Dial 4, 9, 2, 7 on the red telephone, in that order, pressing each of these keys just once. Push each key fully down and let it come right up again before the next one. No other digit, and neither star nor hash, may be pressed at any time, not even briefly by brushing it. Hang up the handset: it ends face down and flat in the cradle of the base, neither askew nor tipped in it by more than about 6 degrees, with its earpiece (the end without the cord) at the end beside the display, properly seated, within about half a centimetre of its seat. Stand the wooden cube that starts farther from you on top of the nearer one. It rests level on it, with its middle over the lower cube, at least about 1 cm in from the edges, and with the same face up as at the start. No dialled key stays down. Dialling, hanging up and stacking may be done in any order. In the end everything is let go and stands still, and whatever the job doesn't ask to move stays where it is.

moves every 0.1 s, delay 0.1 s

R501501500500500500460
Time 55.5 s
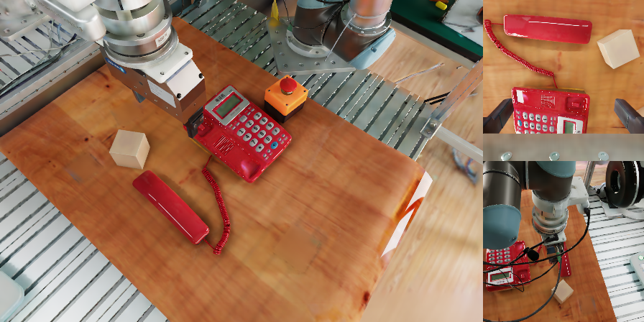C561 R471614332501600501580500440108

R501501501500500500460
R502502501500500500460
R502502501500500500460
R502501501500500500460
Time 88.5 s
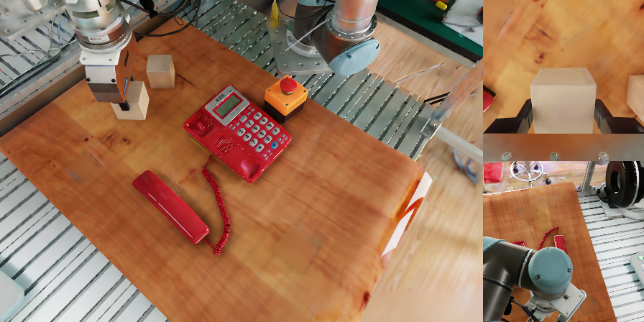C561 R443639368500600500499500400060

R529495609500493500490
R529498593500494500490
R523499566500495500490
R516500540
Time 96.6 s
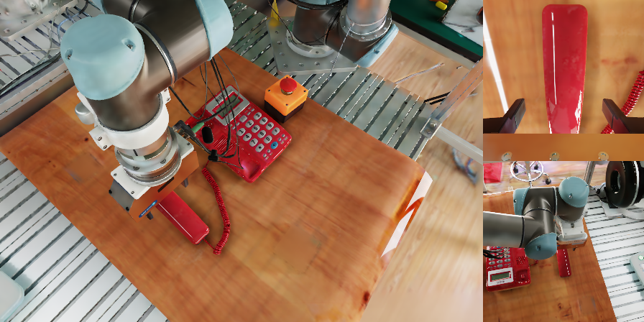C561 R468653311500600500433500426082

R501504501
R500505501
R501505502
R501505502
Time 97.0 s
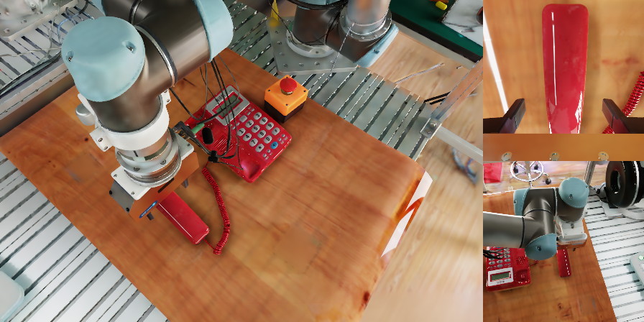C561 R467654311500600500433500426082

R501505502
R500504502
R500504501
R500505501
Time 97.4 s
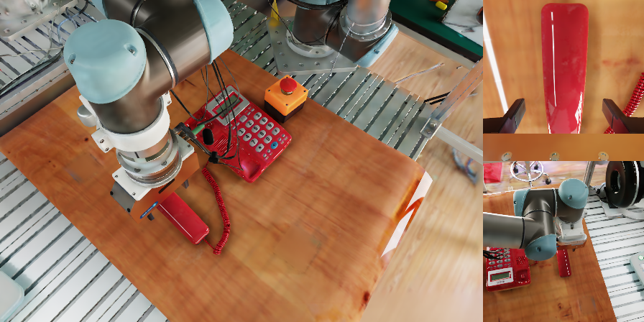C561 R468654311500600500433500426082

R500505501
R501505502
R501505502
R501505502
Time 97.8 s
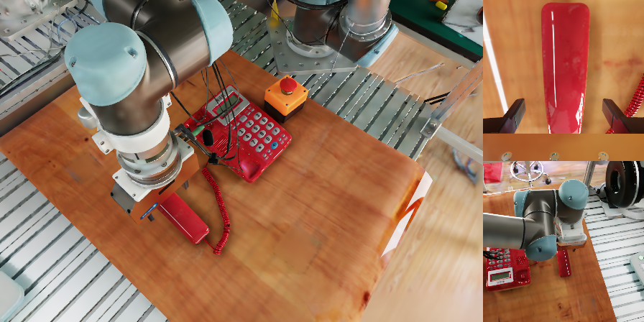C561 R467655311500600500433500426082

R500504502
R500505501
R500505501
R500505501
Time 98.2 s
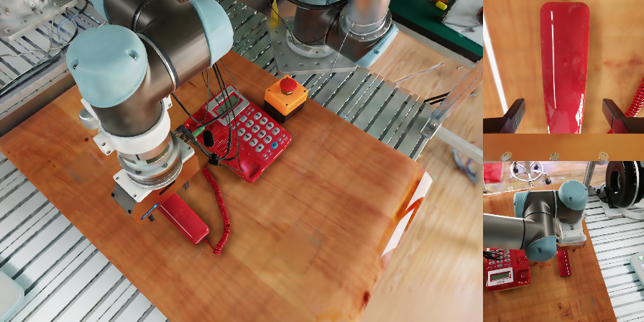C561 R468656311500600500433500426082

R500505502
R501505502
R501505502
R501505502500500500486
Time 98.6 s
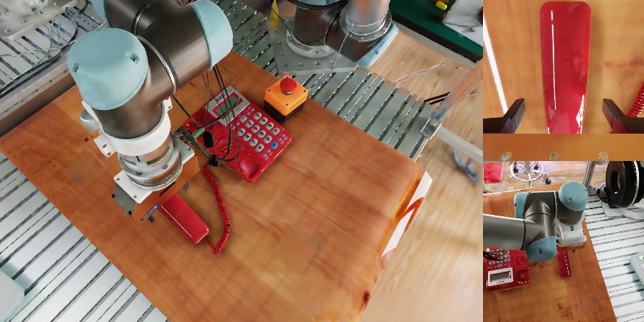C561 R467657311500600500433500426082

R500505501500500500486
R500505501500500500491
R500505501
R501506502
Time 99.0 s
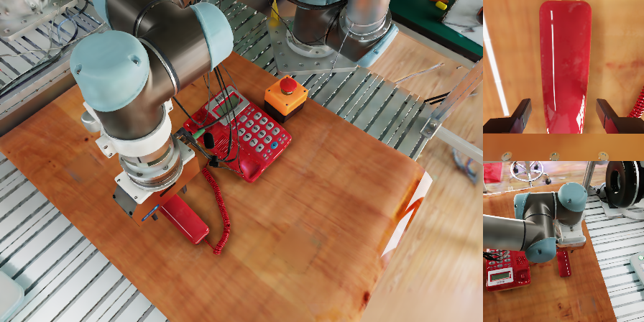C561 R467658311500600500433500426069

R501506502
R501505502
R501504502
R500504501
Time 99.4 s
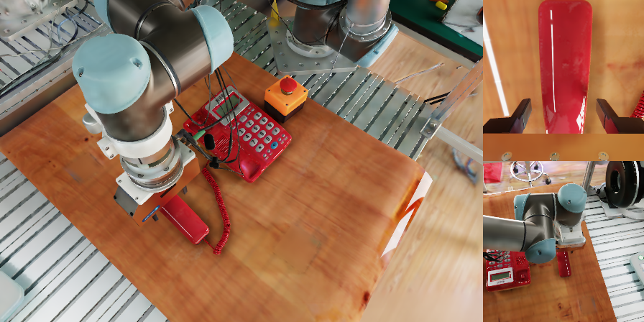C561 R468659311500600500433500426069

R500504501
R500503501
R500502501
hold
